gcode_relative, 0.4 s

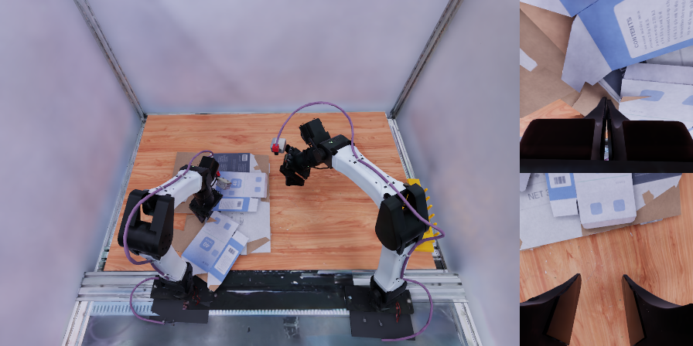R 356 -20 141, 11 65 -76, 99 -17 -1, 52. L 236 279 24, 1 3 -100, -49 -87 -3, 0. Camera -146 34 953, 53 5 -85, 6 -100 -2

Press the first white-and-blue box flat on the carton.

T1 G91 G1 X0.0 Y0.0 Z0.0 A0.0 B0.0 C0.0 S52.5
T2 G91 G1 X-9.6 Y-27.9 Z-0.2 A-0.1 B-0.1 C-5.2 S0.0
